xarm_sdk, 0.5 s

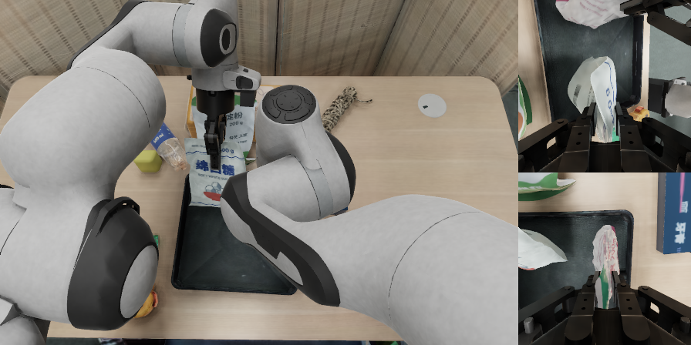R 481 -28 152, -1 0 -100, 1 -100 0, 13. L 546 107 167, -64 0 -77, -77 0 64, 19. Camera 216 -9 884, 39 3 -92, 7 -100 0
right.set_servo_cartesian([481.1, -27.6, 152.2, 179.8, 0.7, 0.3])
right.set_gripper_position(135)
left.set_servo_cartesian([545.8, 107.5, 166.7, 140.3, -0.1, -89.9])
left.set_gripper_position(191)

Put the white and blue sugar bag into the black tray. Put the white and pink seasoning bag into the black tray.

right.set_servo_cartesian([483.0, -25.6, 112.7, 179.8, 0.3, 0.2])
right.set_gripper_position(2)
left.set_servo_cartesian([546.8, 108.1, 131.2, 139.7, -0.2, -90.2])
left.set_gripper_position(3)
